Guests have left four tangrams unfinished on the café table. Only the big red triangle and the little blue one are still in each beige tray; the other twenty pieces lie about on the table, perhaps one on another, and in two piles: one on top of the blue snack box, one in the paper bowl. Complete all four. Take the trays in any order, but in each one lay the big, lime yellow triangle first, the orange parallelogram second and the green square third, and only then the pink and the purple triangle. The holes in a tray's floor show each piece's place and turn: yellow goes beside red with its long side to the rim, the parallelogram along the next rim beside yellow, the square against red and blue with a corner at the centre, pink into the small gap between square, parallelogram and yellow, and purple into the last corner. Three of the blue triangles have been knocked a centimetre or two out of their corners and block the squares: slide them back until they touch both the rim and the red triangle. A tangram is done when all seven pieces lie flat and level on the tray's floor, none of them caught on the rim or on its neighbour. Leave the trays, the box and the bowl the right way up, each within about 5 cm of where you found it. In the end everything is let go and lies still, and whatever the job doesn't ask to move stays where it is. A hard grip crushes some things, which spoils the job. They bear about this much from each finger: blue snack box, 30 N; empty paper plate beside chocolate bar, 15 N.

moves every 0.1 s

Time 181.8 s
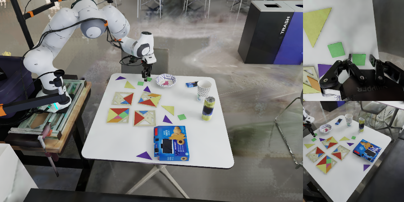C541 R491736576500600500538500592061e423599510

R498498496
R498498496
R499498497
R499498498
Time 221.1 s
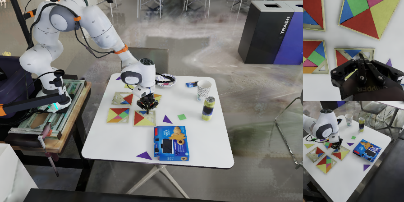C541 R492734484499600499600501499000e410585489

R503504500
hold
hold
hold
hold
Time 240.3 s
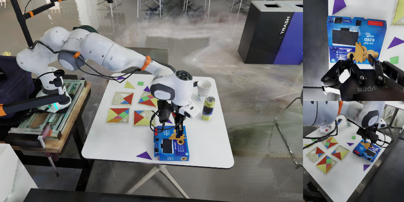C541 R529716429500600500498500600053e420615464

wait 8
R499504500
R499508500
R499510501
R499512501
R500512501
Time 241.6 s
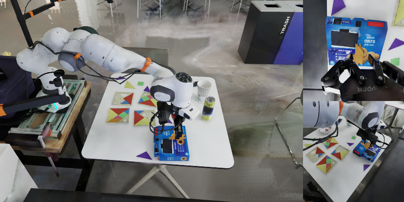C541 R528719429499600500498500600053e420616463

R502512500
R503511500
R504511499
R504509499
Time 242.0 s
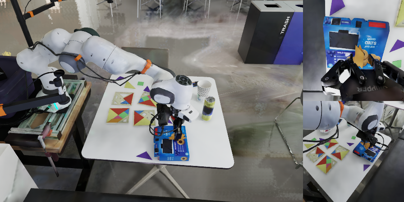C541 R528722430498600500497500600053e421617463

R505506499
R505504499
R505502499
R505501499
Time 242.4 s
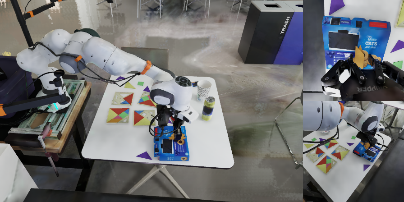C541 R528723430498600500497499600053e421618463

R505501499
R505501499
R504501500
R502501500
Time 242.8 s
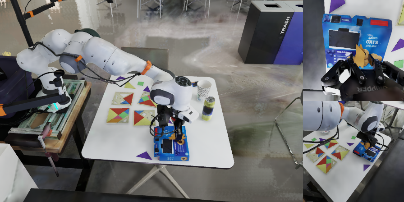C541 R529723429500600500497500600053e421618463

hold
hold
hold
hold
hold
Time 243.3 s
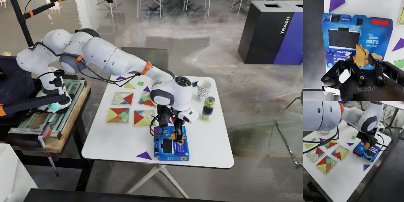C541 R529724429500600499498501600053e421618463

R499500501501501500474
R499499500500501500474
R499499500500500500476
R499499500500500500485
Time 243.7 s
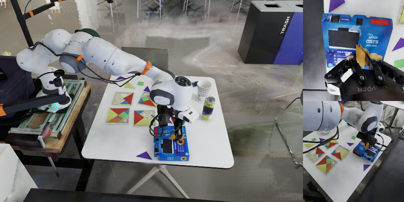C541 R529723429500600499498501600032e421618463

R499500501501500500492
R498502501
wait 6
R499494502501501500500
R500488504501503500500
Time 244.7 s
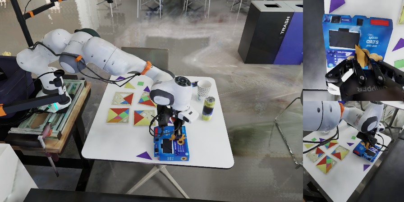C541 R529723429500600499499501600029e421617463

R490482517503516501500
R480475531505528501500
R468475547507542502500
R459476557508551503500
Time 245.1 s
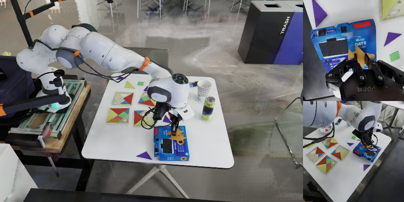C541 R525721437500600506528494596029e418611464

R451481563508557505500
R446486564508559507500
R443489563507560509500
R443490561507560510500
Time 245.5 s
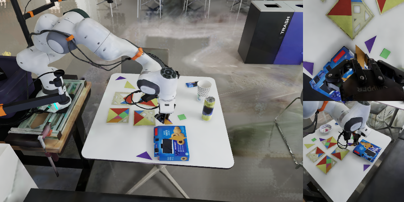C541 R513719457499598517578490562029e412597469

R446498559506559512500
R449507557505557512500
R460518544503544510500
R471526531501531507500
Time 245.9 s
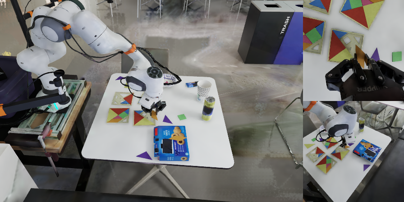C541 R499725473498597525599498513029e407589475

R485523516500517504500
R496518507500509501500
R504508503500504500500
R508502502500501499500
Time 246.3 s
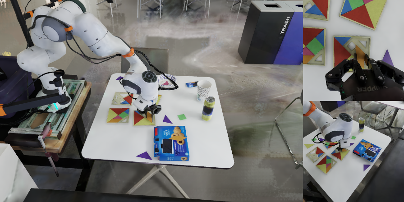C541 R494731475498597525600501502029e408589475

R510498502
R510497503
R510497503
R510497503
R509498502
R508498501
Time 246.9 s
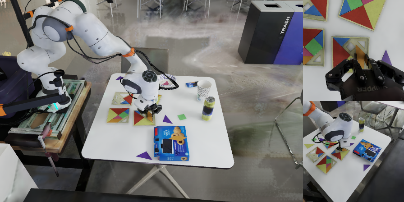C541 R495731476499597525600501502029e408589476

R506498500
R504499499
hold
hold
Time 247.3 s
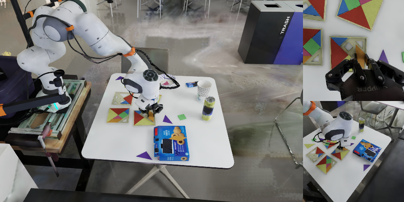C541 R497730476500597525600500502029e409589476

R499502500
hold
hold
hold
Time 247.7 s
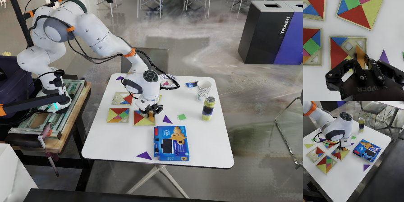C541 R497731476500597525600500502029e409590476

hold
hold
hold
hold
R499500501501501500500
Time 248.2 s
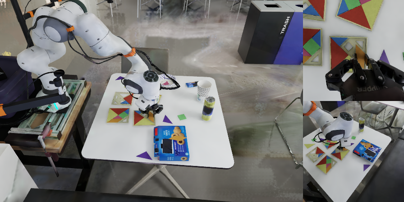C541 R496731476499597525600500502029e409590476

R499501502503503501500
R499501501503503501500
R500502499502502501500
R502502495
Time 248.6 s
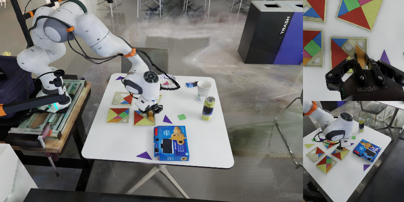C541 R496731476499596527600501501029e409590475

R503502494
R504502492
R504502490
R504502490
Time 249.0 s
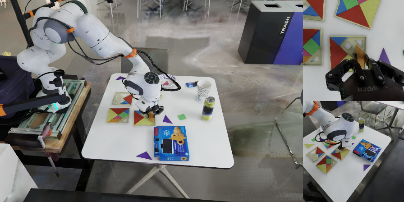C541 R497731474499596527600502500029e409591475

R503503491
R502503493
R501502496
R500502497
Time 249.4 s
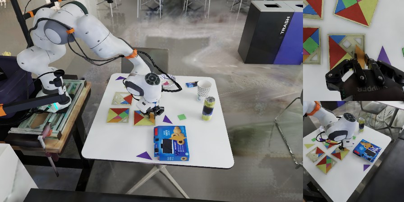C541 R498731473499596527600502499029e410591474

R499502497
R499502497
R500502497
R500501498
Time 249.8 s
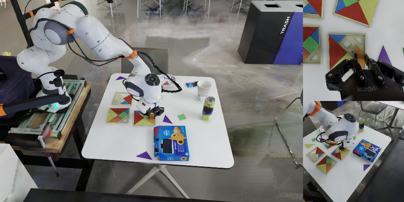C541 R498731472499596528600502499029e410592474

hold
hold
hold
hold
R500500501500501500500
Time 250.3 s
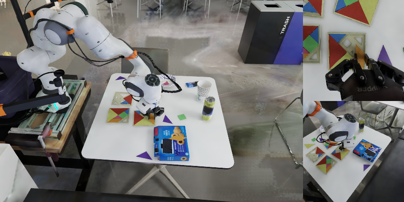C541 R498731472499596528600501500029e410592474

hold
R500500500
hold
hold
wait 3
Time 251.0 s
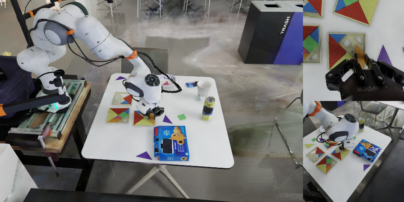C541 R498731472499596528600501499029e410592473

hold
hold
R501499500
R501498500
R499498503502500499500
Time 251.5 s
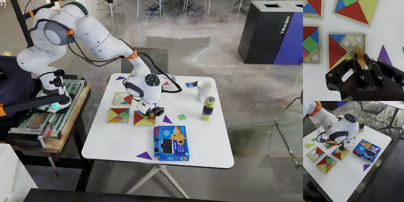C541 R498731472499596528600502499029e410592473

R498497507504500499500
R496496510505500500500
R494497512507500500500
R494497510506500500500
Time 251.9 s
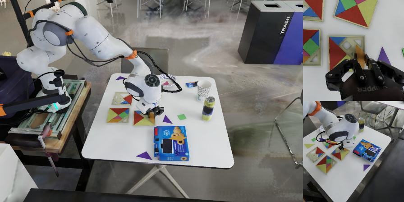C541 R498731474499595531600502498029e409592472

R495498507504500499500
R495499505503499499500
R495500505
R495500505
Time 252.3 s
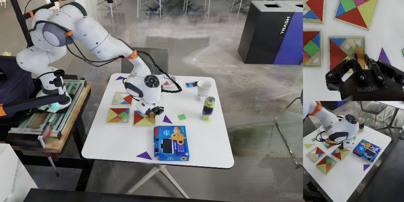C541 R497731475499595533600502497029e409592472

R496501504
R497501502
R498500500
R499501498
R500501496
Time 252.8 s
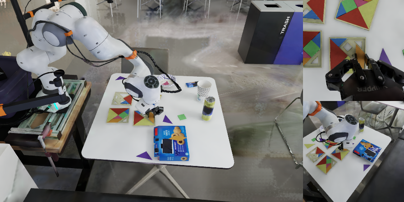C541 R497731475499594533600502498028e409592471

R501501494
R502501492
R503501492
R504502492
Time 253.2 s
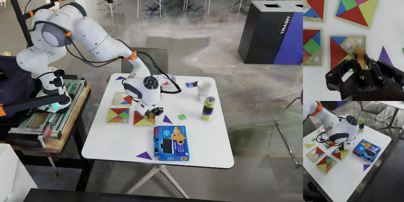C541 R497731473500594533600501497028e408592471

R504501495
R504501496
R503501497
R502501498
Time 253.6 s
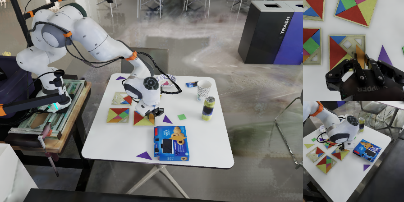C541 R497731472500594533600501497028e409592470

R502501498
R502501498
R502501498
R502501498
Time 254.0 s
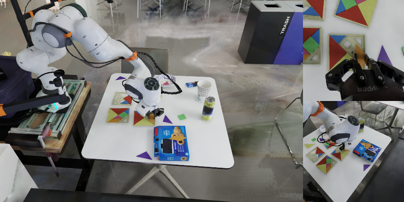C541 R498731472500594534600501498028e409593470

R501501499
hold
hold
hold
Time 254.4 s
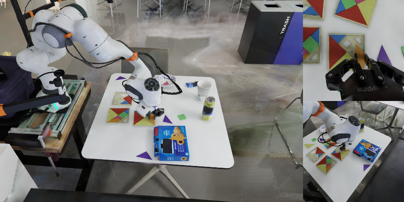C541 R498731472500594534600501498028e409593470

hold
hold
hold
hold
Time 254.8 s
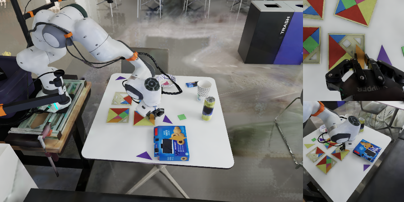C541 R498731472500594534600501499028e409593470

hold
R500499500
R500498500
R500497499
R500498498
R500498498
R500498498
R500498498
R500498498
R500498499
R500498499
R500498499
R500498499
R500498500
R500498500
R499498500
R499498500
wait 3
R499498500500500500507
R499498500500500500507
R499499500500500500507
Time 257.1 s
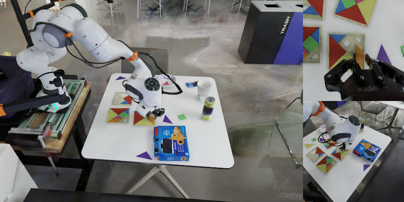C541 R498730471500594534600501498036e409593470

hold
hold
hold
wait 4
R502496501499499500526
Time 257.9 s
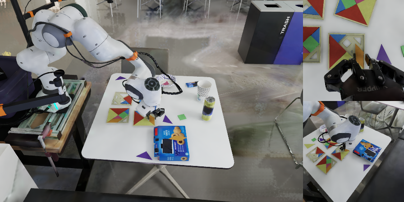C541 R498730471500594534600501498037e409593471

R506492501497497499526
R519490499490488496523
R531489498484479494514
R547494497477470493506
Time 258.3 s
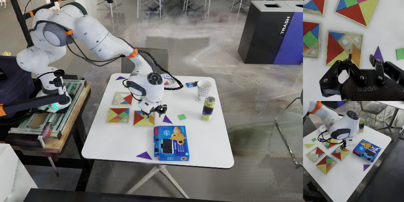C541 R502727471499597526599498511061e410592473

R558499496472464493500
R553514495476469494500
R546529495482476496500
R532535493489486497500
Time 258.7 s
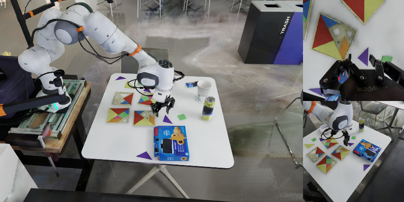C541 R513727473498600504592500540061e416595480

R522535489493492498500
R517525489496495498500
R515516491497496498500
R515509494497496497500
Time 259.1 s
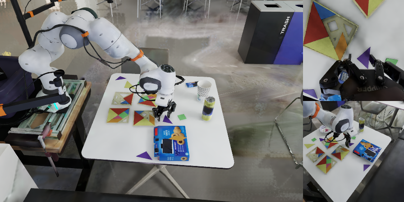C541 R515734471498600502590501543061e420600480

R514506496497497497500
R512506497498497497500
R511506497498498498500
R509507498498498498500
